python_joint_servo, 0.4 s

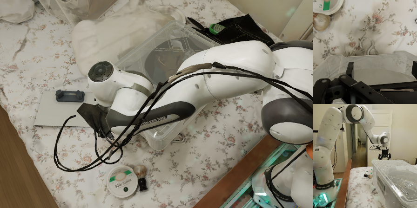R joints 16 25 15 -107 -8 131 120, 555 318 220, 1 0 -100, 99 11 1, 87. Camera 186 427 1069, 35 -29 -89, -64 -77 -1
arm.servo_j([0.281, 0.440, 0.259, -1.865, -0.147, 2.291, 2.093])
arm.gripper.move(0.087)

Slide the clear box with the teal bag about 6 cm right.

arm.servo_j([0.337, 0.450, 0.267, -1.700, -0.135, 2.136, 2.134])
arm.gripper.move(0.088)
